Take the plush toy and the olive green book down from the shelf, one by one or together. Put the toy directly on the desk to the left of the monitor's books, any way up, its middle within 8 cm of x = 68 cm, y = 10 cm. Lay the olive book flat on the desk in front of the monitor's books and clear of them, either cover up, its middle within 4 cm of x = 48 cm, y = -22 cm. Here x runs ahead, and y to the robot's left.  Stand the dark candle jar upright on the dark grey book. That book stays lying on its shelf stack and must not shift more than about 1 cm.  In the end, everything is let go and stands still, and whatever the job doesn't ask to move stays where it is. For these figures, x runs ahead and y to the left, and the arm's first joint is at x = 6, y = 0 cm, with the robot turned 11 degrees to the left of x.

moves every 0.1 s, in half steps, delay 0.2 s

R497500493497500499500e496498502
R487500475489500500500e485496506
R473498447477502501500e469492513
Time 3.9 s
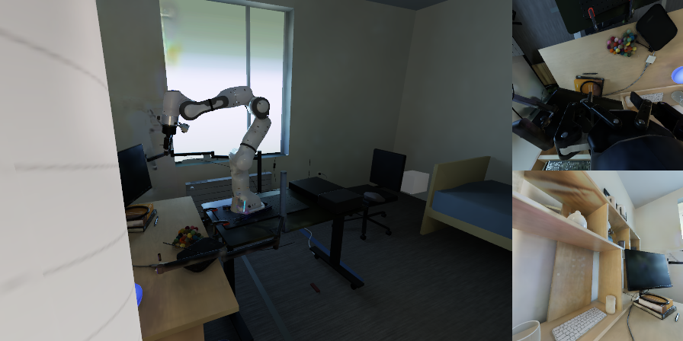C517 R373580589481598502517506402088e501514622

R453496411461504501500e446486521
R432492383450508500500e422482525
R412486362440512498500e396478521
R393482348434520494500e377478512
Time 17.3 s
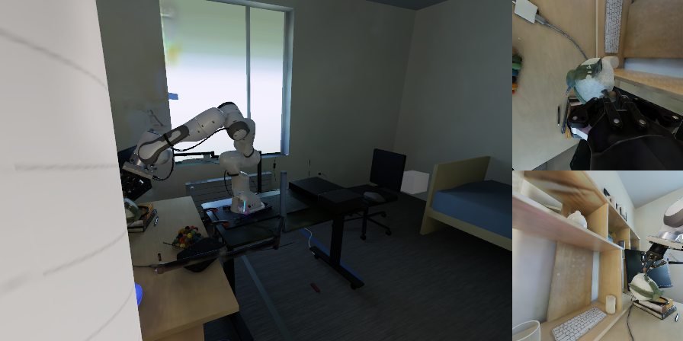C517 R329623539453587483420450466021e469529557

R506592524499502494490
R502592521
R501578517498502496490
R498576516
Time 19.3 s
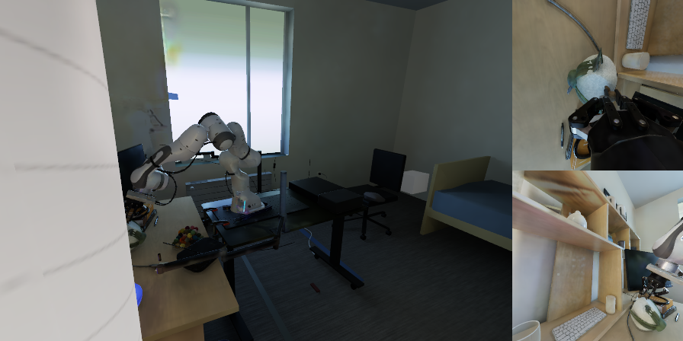C517 R327658542457588481418453467021e451541550

R505506515
R507506517
R506506515
R507504512
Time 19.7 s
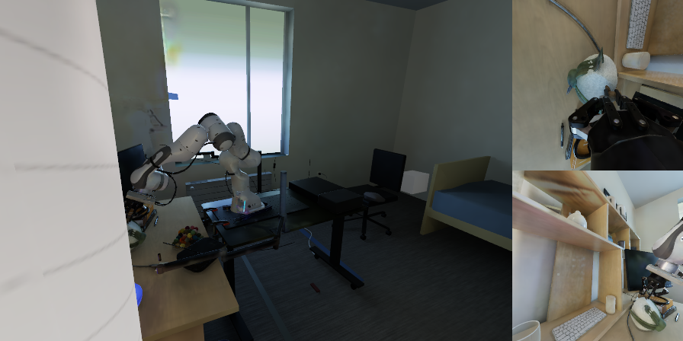C517 R327659542457588481418453467021e451541549

R508504509
R508502508
R508500503
R506498499
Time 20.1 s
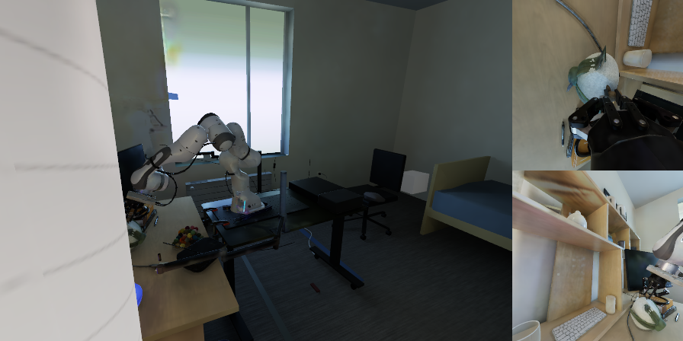C517 R328659544457588483418453467021e451541549

R504498498
R503496497
R503496497
R503496497
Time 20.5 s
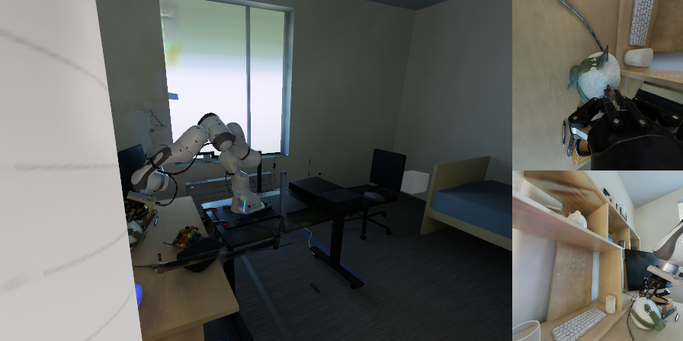C517 R328659544457588483418453467021e451541549

R503496497
R503496497
R504498498
hold
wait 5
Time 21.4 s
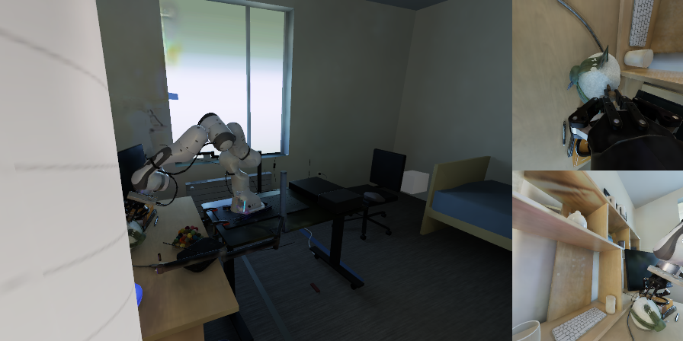C517 R328659544457589483418453467021e451541549

hold
hold
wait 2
R498500501500500500528
R498500501500500500528
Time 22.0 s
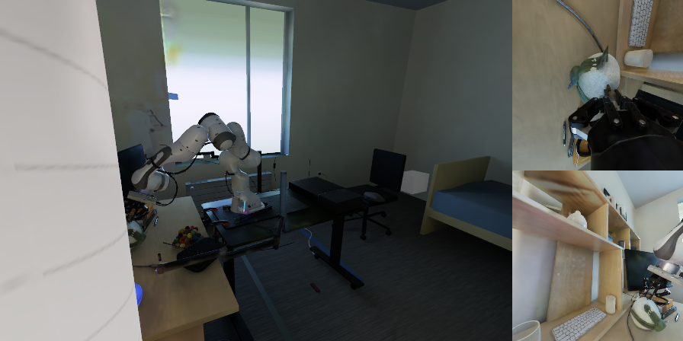C517 R328659544457588482418453467021e451541550

R498500501500500500527
R498500501500500500519
R498500501500500500509
hold
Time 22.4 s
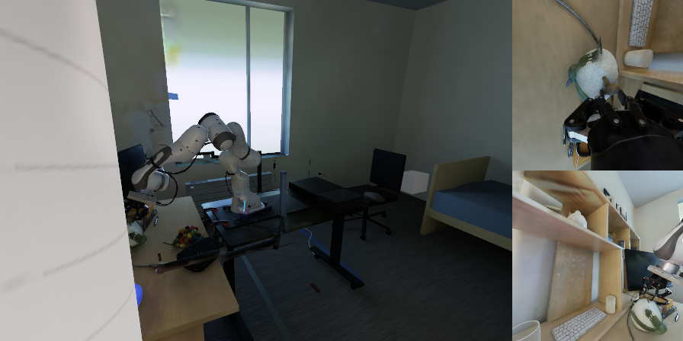C517 R328659544457588483418453467048e451541550

hold
hold
hold
hold
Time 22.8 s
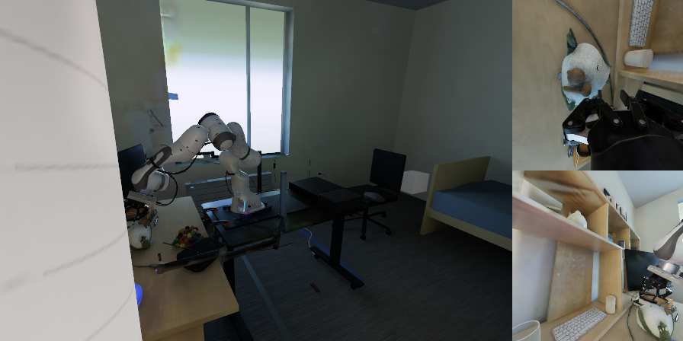C517 R328659544457588483418453467048e451541550

hold
hold
R513466499
R528430499
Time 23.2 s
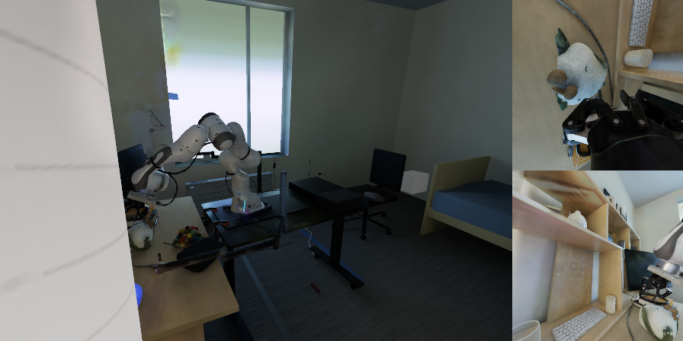C517 R328659544457588483418453467048e453540550

R540398496498500501504
R552380489
R550372480492502501507
R545370478491502504500
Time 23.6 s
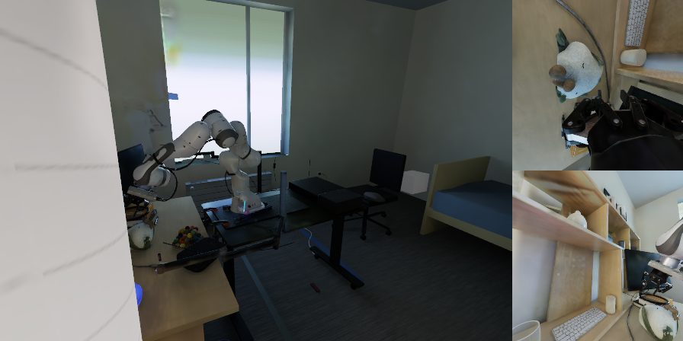C517 R329647544455588484420452465052e458535553

R531368471490502507509
R518364466489502509500
R506360463490502511530
R500358459488502514527
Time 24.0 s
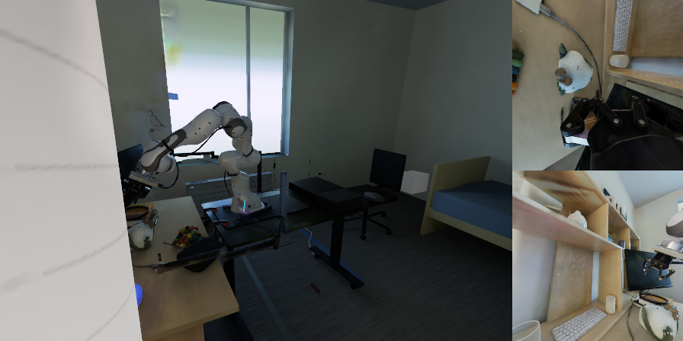C517 R333624541450585480423447466063e469525562

R496358456490502513523
R494356455490502513514
R490350452491502515505
R486342452492502517500
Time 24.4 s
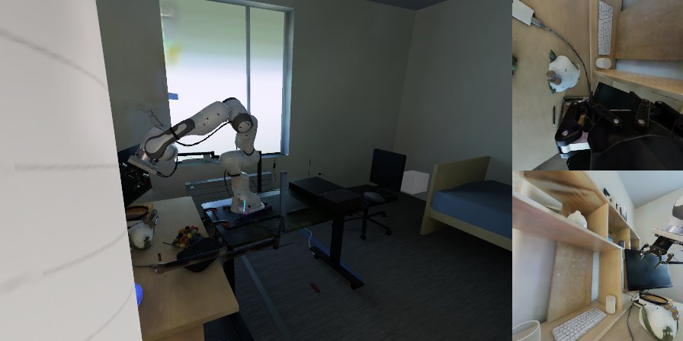C517 R332604536444579476427439468088e477522566

R487336449492502517500
R488334446493504518500
R484336444493504518500
R479338441493502520500
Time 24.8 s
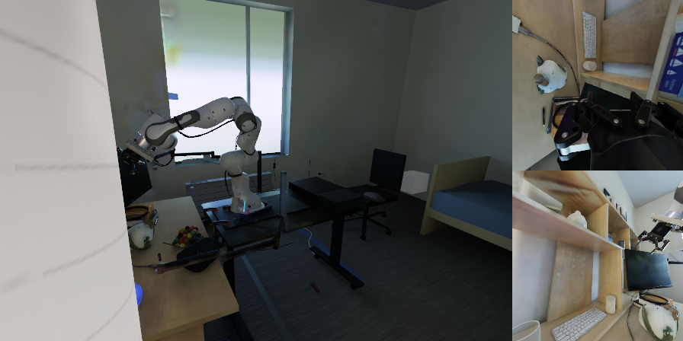C517 R329583531438573472433431471088e482521567

R469346437493502520500
R460352432492502521500
R442360427490500522500
R427366422491500524500
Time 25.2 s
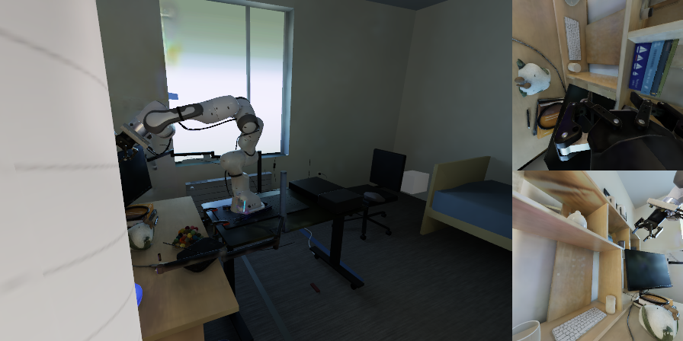C517 R324562524430564469441423474088e482522565

R416372416490500526500
R408372409488500527500
R433404425489500520500
R460434443490500513500
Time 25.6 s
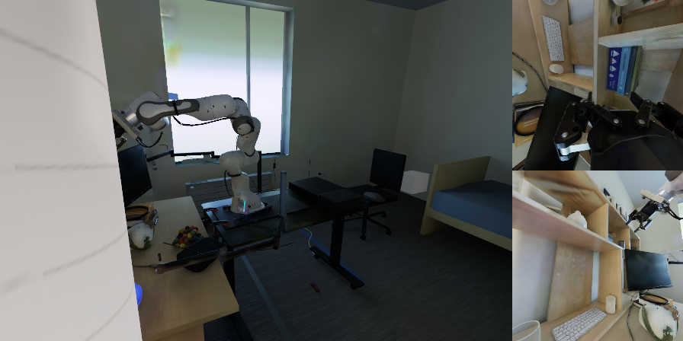C517 R314548517424556467450417476088e477523563

R484460459492500508500
R496474465493498505500
R500480465494498502500
R500482465
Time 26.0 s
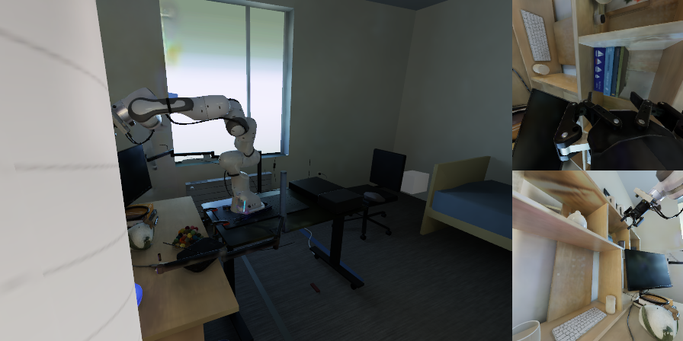C517 R309542514421551466454414478088e472525562

R501484471
R499490483
R498496494
hold
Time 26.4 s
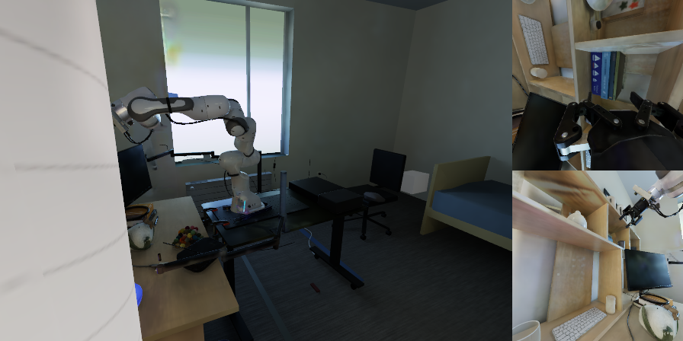C517 R309540510421550464455413479088e471525562

R500502504
R501504502
hold
hold
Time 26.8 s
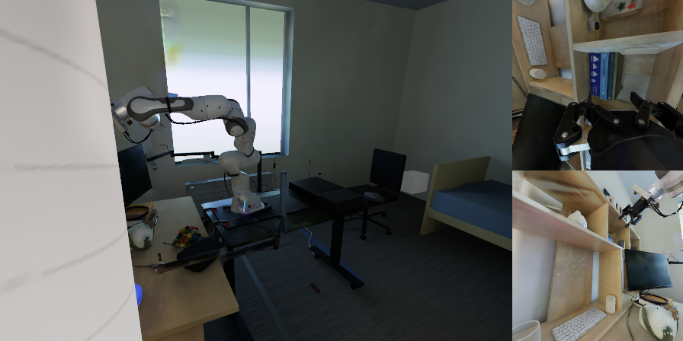C517 R309539510421550464455413480088e471525561

hold
hold
hold
hold
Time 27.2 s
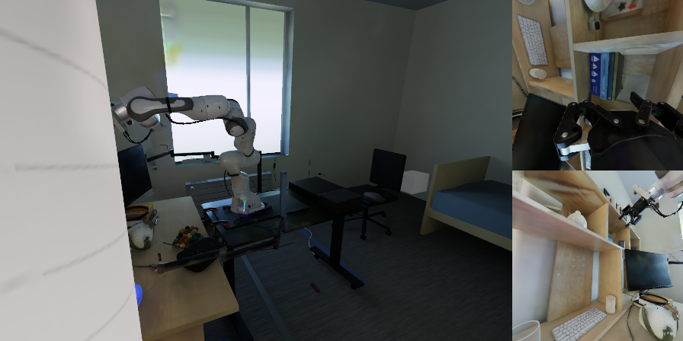C517 R309540510421550464455413479088e470525561

hold
R476514491
R452526479
R428534470
R433524477
R428520474
R423522468
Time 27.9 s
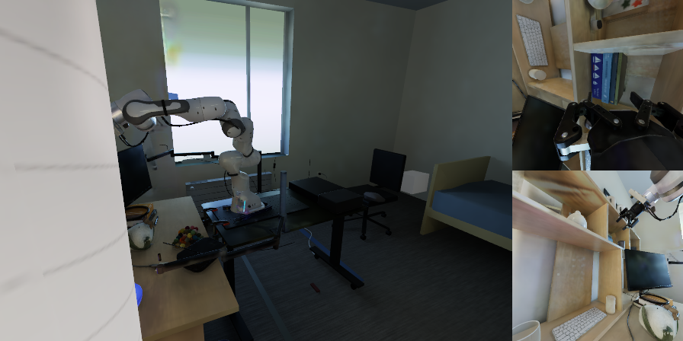C517 R302545507422551464453414479088e463527560

R415530458
R428530466
R426536465
R430536463
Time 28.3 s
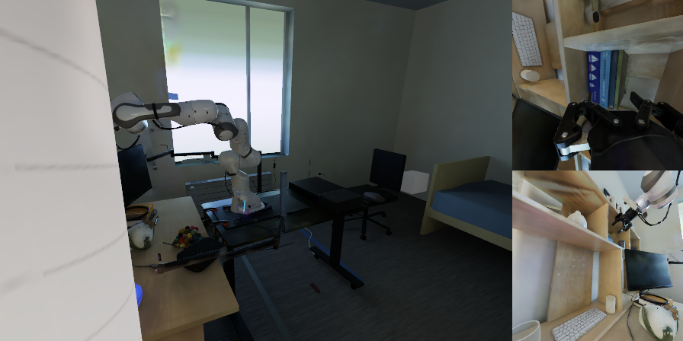C517 R293547504421550464454413480088e455531558

R431534460
R439532465
R445532469
R452530470
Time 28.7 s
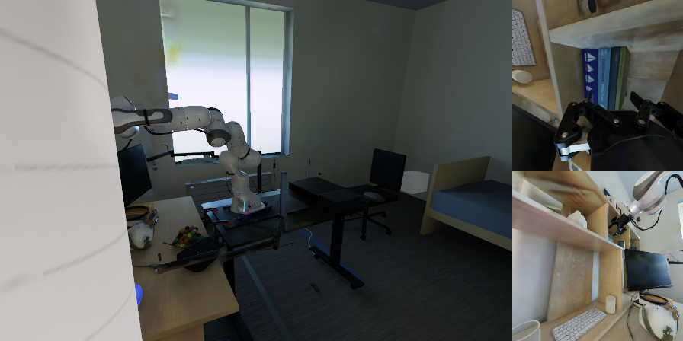C517 R284550500420549465455413480088e446538554

R459526472
R465526474
R468526477
R471526478
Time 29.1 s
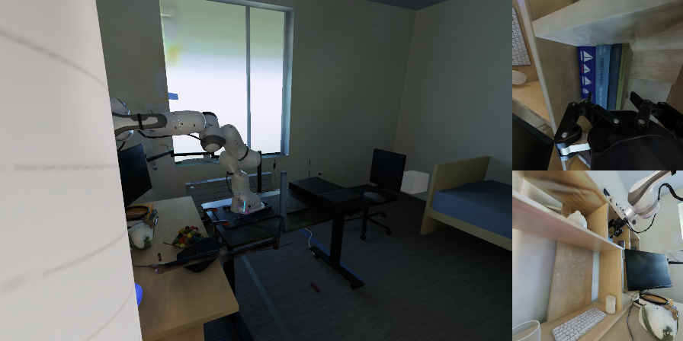C517 R280552498420549465455413480088e441542554

R472526480
R473528479
R477528482
R482526484
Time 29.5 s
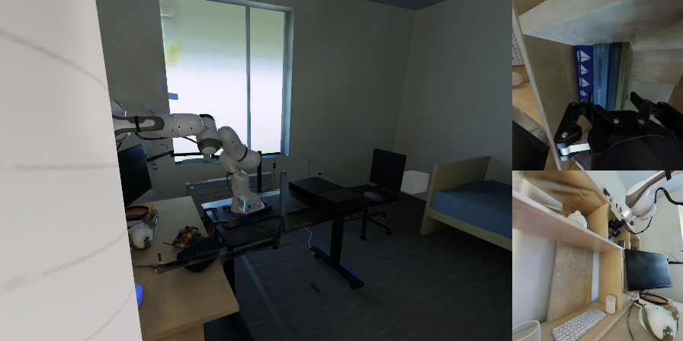C517 R277552497420549465456413480088e437545553

R487526486
R492524486
R493524488
R493524488
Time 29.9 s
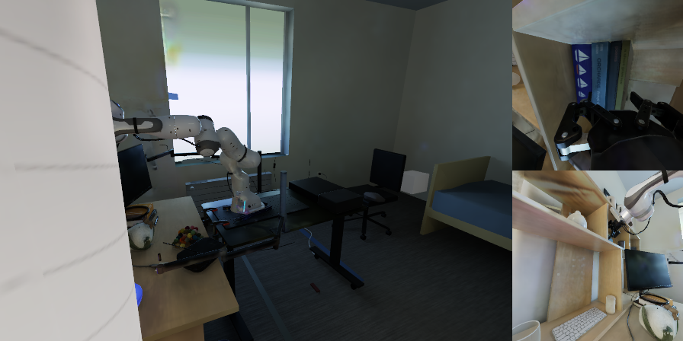C517 R276553496420549465456413480088e435547553

R492520492
R494514496
R497506497
hold
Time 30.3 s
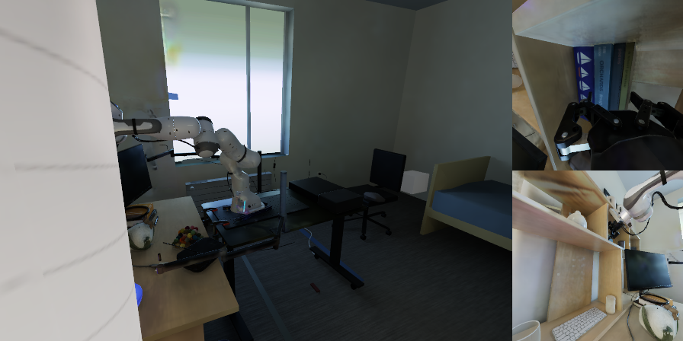C517 R275555495421550464454413480088e434548553

R503496501
R503494503
R502496506
R502498504
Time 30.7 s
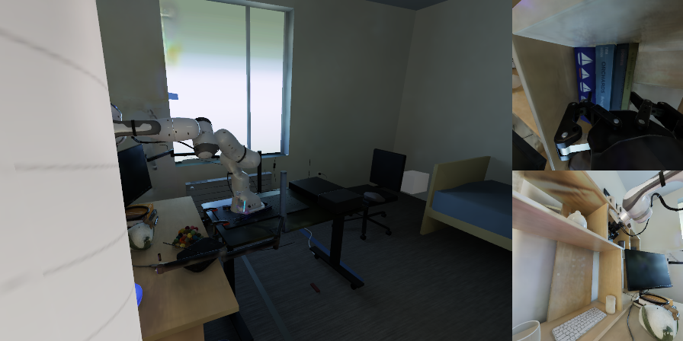C517 R275556494421550464454413480088e434549553

hold
hold
hold
hold
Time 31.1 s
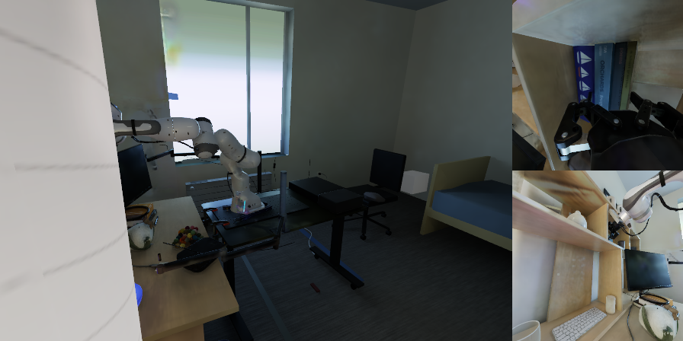C517 R275555494421550464454413479088e434549553

hold
R504530500
R504558500
R511556504
R517548508
R524548511
R531548515502502495500
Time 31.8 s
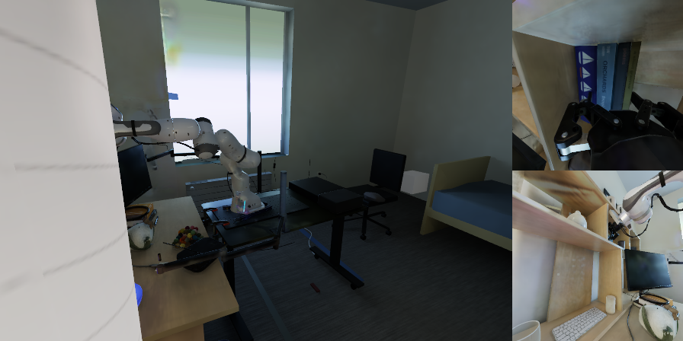C517 R275556494420548464457412480088e435549552

R538548516501500493500
R541548519502500490500
R544548520502500490500
R544548522502500490500
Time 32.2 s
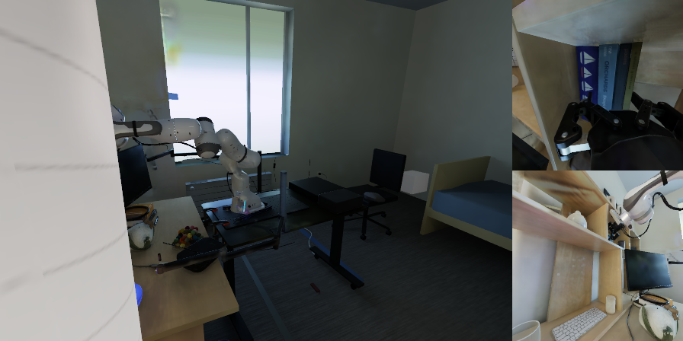C517 R277556495419547464458412480088e437548551

R544548522502500490500
R544548522502500490500
R537516519502500490500
R529486516500500491500
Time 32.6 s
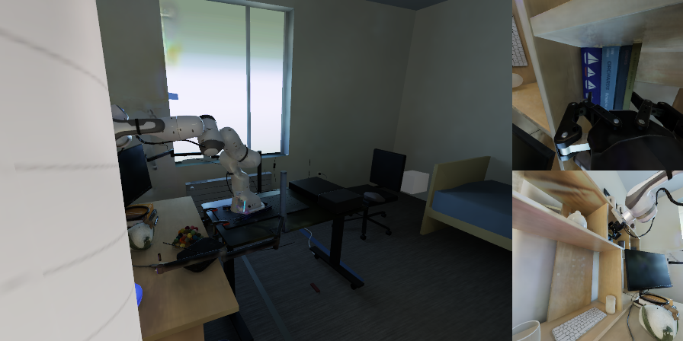C517 R281556497419547464457412480088e441545551

R520480511498502501500
R513476510494506511500
R508480508491508519485
R504484505489510524485
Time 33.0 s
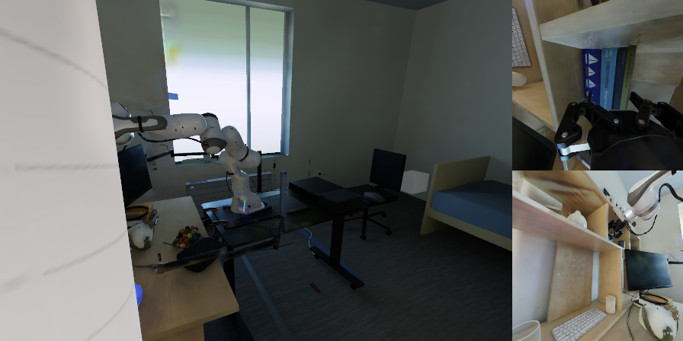C517 R282553497419547464458412481088e443543551

R503488503488510527476
R503490501488510527486
R501490502489510529476
R499488503490510528485
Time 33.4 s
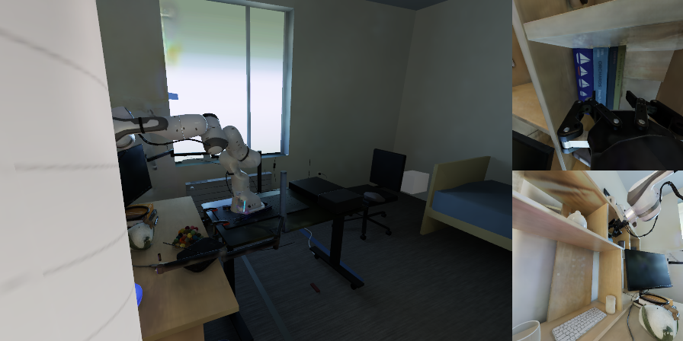C517 R282550497413534465468406488064e445544550

R495486504493508520478
R493476503495504513485
R485472500497502508484
R481478497498502505491
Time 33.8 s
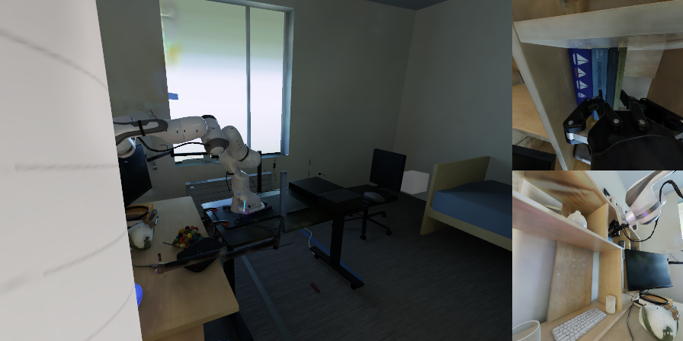C517 R282549497408524467478403492037e444545550

R483486496498502505494
R487492495
R489498494
R491498495
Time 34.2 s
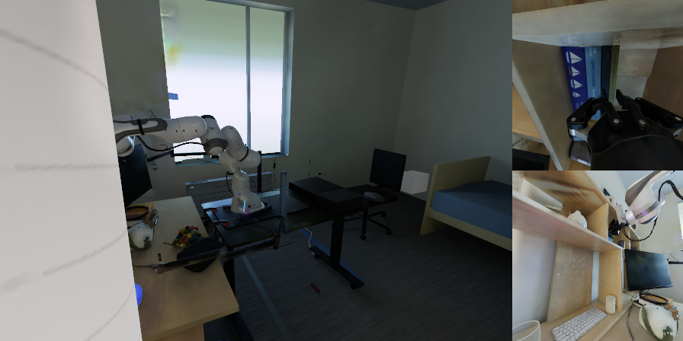C517 R281547497408522467479403492029e443545550

R491498495
R491496495
R492496497
R495498498
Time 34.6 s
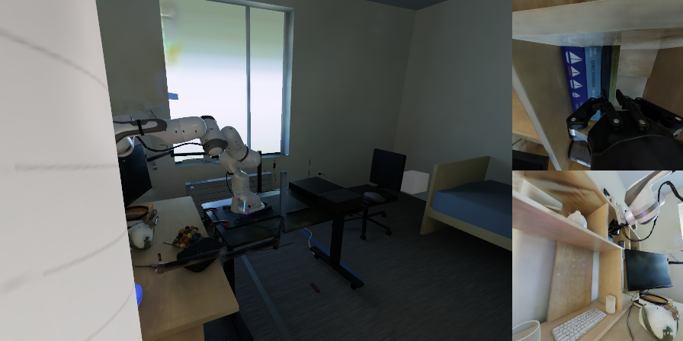C517 R281547497408522467479402492029e443546550

hold
hold
hold
hold
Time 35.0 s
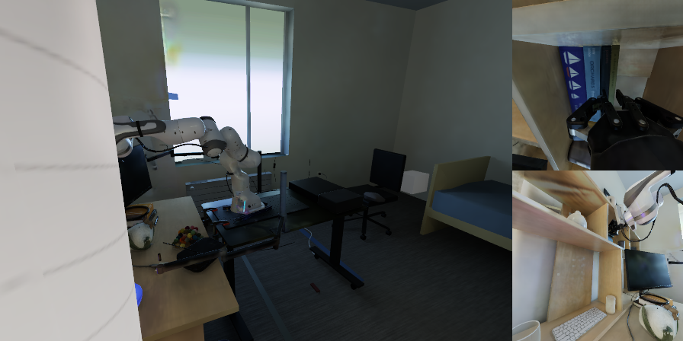C517 R280547497408521468480402493029e442547550

hold
hold
hold
R501500502500500500470
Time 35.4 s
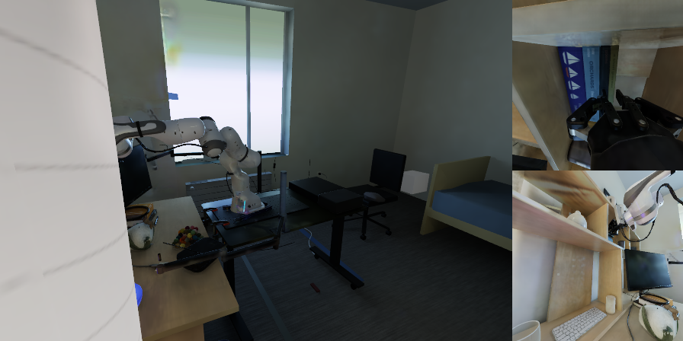C517 R280547497408521468480402493029e442547550

R501500502500500500470
R500502500500500500474
R500502500500500500483
R500506500501500497483
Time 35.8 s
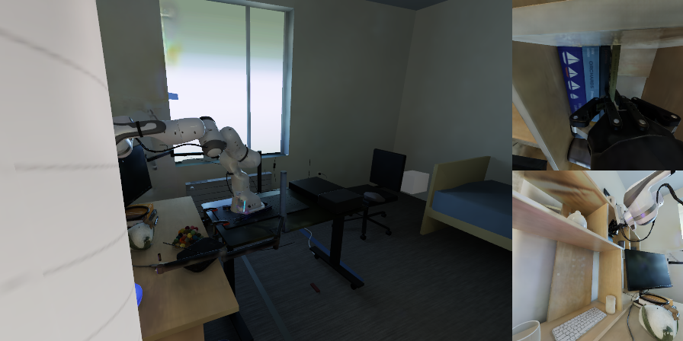C517 R280546497407520468481402493016e442547550

R500506500501498497484
R500506500
R500506500
R500506500
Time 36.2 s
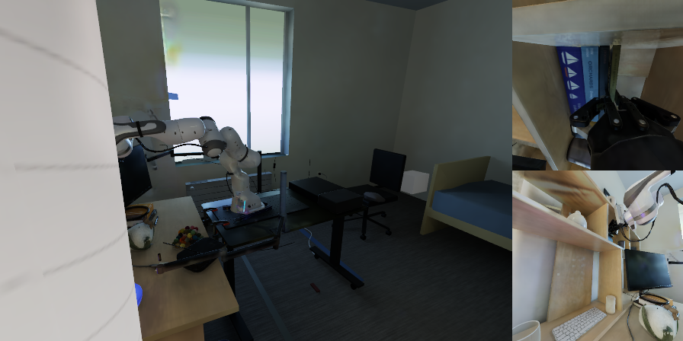C517 R280546497407520468481402493016e442546550

R500506500
R503490503
R505474507
R510458509
R514444512
R525440518
R536442522497500499486
R547444528497502499486
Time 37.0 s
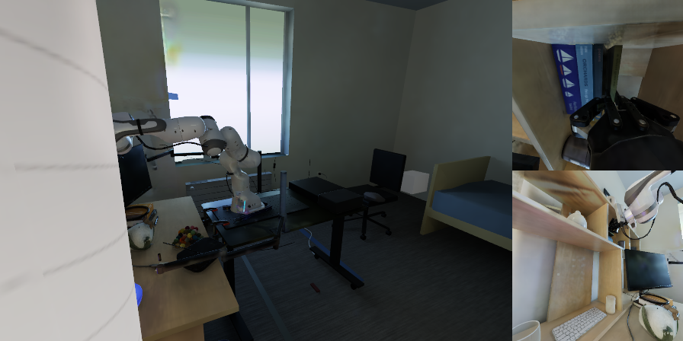C517 R280540498408521467481402492014e443544551

R555444531497502499486
R563446536
R567448539
R572452545498502496490
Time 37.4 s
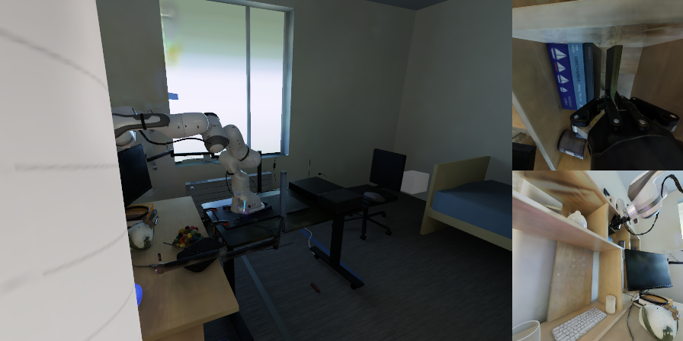C517 R285534501408521468481402492014e449540552

R574456551
R581462556500504496490
R584466558500506496490
R587470560499506494490
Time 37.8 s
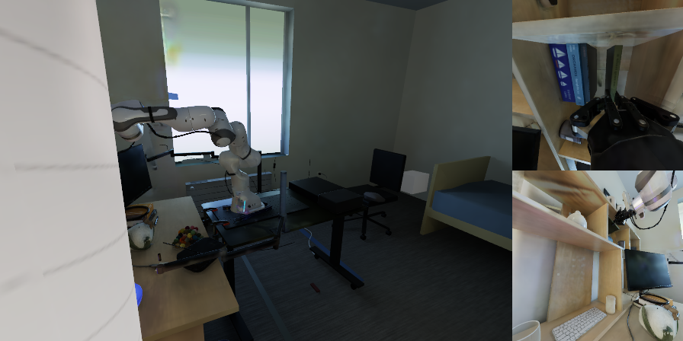C517 R293529506407521469480402492014e457534554

R587472560499508494490
R588478569498510490490
R588482577499514487490
R591490589499518483490
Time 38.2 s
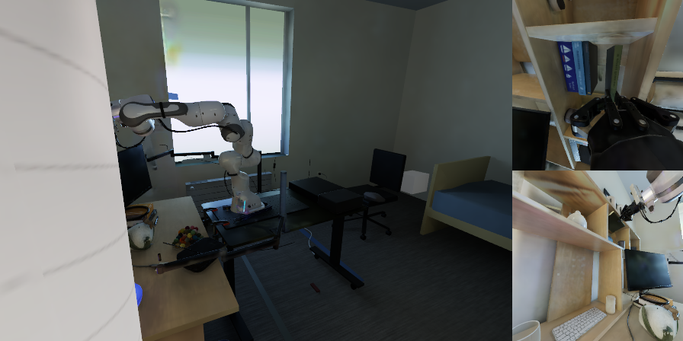C517 R303527512407525472476403491014e469530556

R593494599501524482490
R597504608502530480490
R599510614504534479490
R601522622503538477490
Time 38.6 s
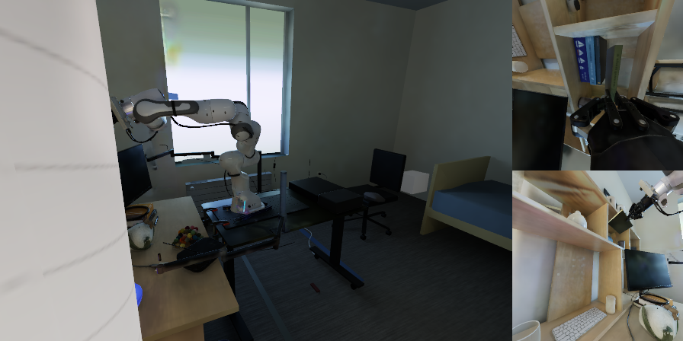C517 R316532526411541479460409491013e483531556

R602530626502540475490
R601540628500542476490
R599544627499542477490
R592550622498542481490
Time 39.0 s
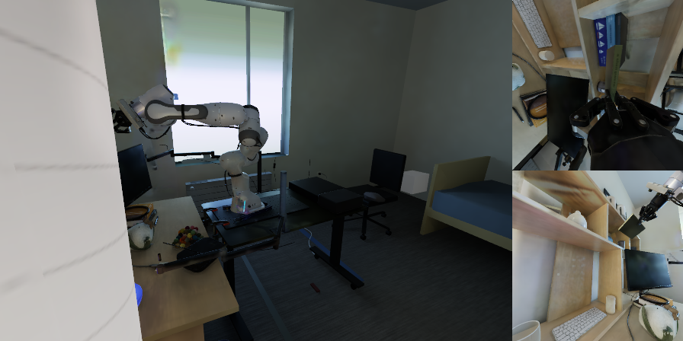C517 R327543543419558495442418496013e494537552

R588554617498542486490
R580562609496544491490
R576568605496544495490
R567574600496546500490
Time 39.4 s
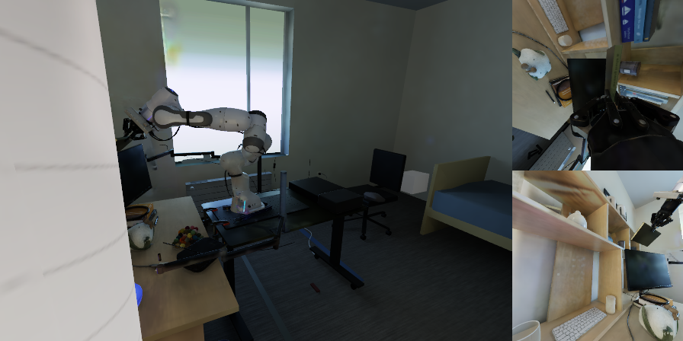C517 R336556558427568508432427506013e499543549

R560580594498546505490
R554586590499546507490
R551590587500546509490
R548588586500546511490
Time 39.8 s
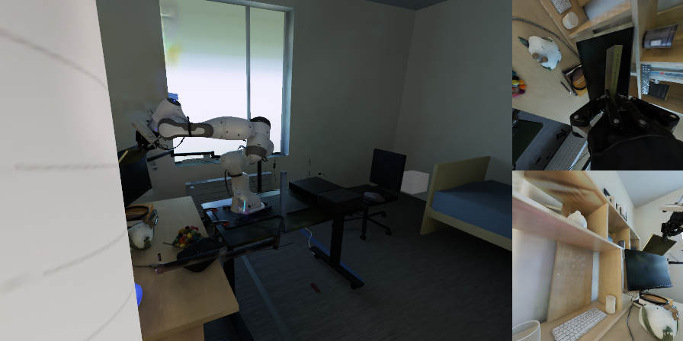C517 R344575572435573522430432522013e502551544

R544584586499546513490
R539582585498546516490
R533582586498546516490
R528582586498544516490
